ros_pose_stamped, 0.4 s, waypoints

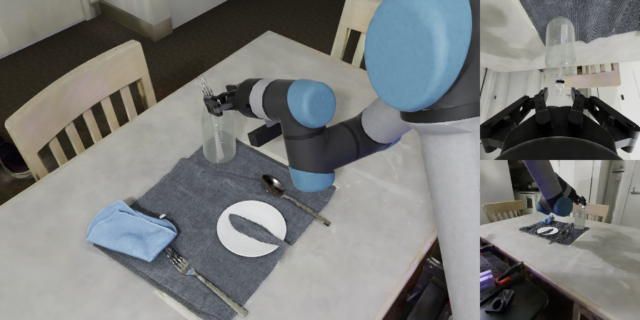R 708 -105 179, 87 -17 -47, 20 98 1, 51. Camera 161 497 803, 45 -54 -71, -77 -63 0
pose: {position: {x: 0.7076, y: -0.1053, z: 0.1793}, orientation: {x: 0.088, y: 0.852, z: -0.048, w: 0.514}}
gripper: {position: 0.0510}

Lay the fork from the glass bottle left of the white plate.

pose: {position: {x: 0.7145, y: -0.1073, z: 0.1725}, orientation: {x: 0.088, y: 0.853, z: -0.049, w: 0.513}}
